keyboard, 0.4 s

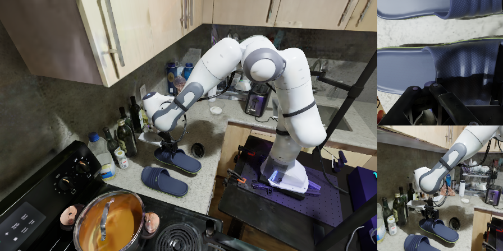R -103 716 662, 20 98 -8, -82 21 53, 58. Camera 816, 0 62 78, 100 0 0

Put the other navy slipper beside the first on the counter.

> f24 s1 x39
